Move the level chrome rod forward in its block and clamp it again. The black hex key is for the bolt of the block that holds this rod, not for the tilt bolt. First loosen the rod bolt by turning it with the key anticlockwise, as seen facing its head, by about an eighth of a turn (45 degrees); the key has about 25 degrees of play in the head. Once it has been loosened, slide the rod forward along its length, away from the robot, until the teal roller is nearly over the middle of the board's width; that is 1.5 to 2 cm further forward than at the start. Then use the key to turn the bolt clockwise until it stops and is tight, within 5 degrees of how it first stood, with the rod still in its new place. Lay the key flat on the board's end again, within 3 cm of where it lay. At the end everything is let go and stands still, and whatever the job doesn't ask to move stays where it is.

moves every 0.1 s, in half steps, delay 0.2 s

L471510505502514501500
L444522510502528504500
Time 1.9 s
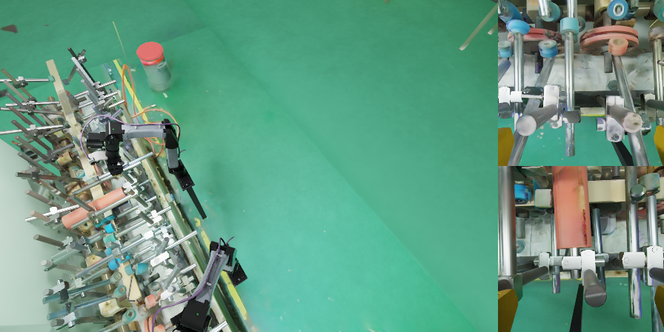C561 R327771398458588477449498586093 L441766222459587474446500584093

L441524510502528504500
L430530510504534505500
L423530510504538509500
L430524510504536509500
L425528514504538509500
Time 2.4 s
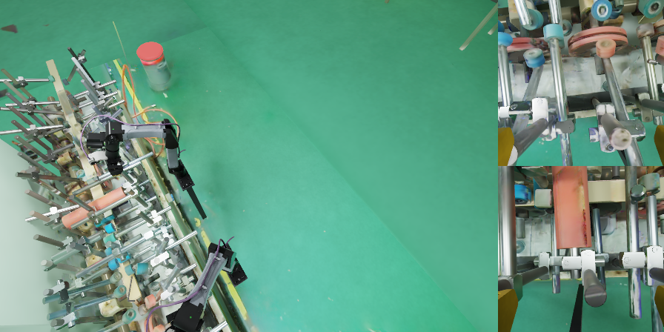C561 R327771398458588477449498586093 L431771223456588481460499591093

L419528515503542511500
L426526517503538511500
L423530518503540511500
L420532518503542511500
L427528518503538511500
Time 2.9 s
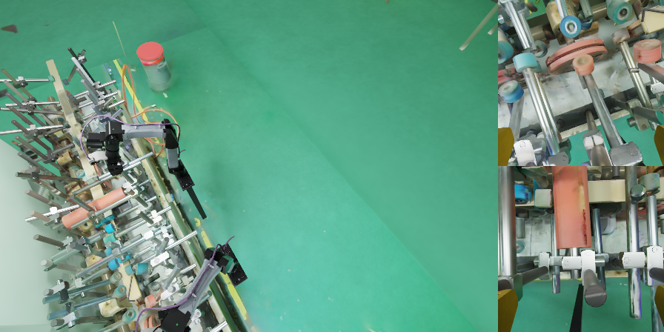C561 R327771398458588477449498586093 L419776225451587493480497598093

L423532520503540511500
L421532521503540511500
L428528521503538511500
L422530522503540511500
L421528521500542514500
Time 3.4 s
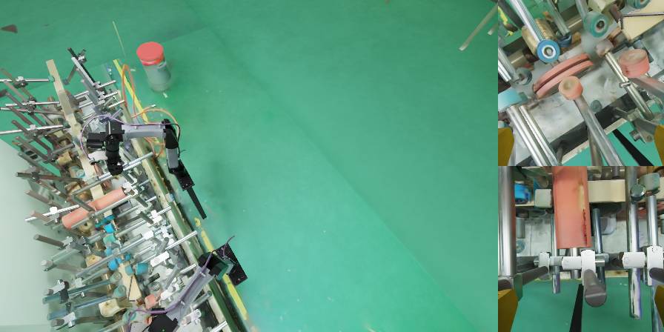C561 R327771398458588477449498586093 L405784228449586505503496600093

L426518520499538516500
L421518521498540518500
L419518520498542518500
L424514519497538517500
L422522522498540518500
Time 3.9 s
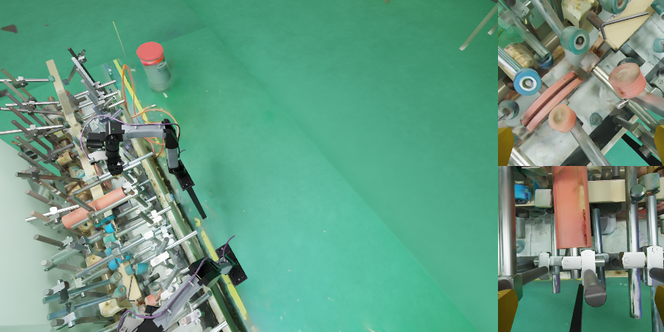C561 R327771398458588477449498586093 L392792231449584517525496597093

L423524525498542518500
L431518520498536518500
L427526523500540519500
L426530524500542519500
L435524521500538519500
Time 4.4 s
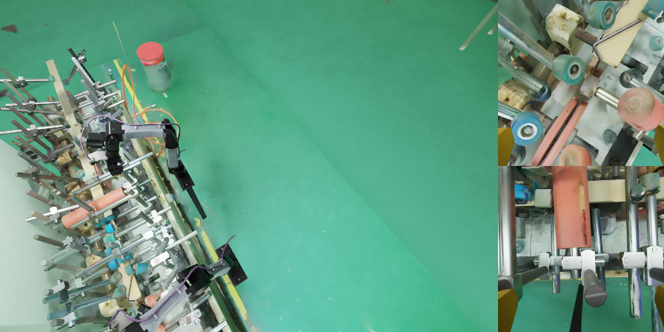C561 R327771398458588477449498586093 L380799233450582526545499589093

L436532523501540517500
L441532522503540518500
L447526521503536518500
L461532525505534515500
L468528525506532513500
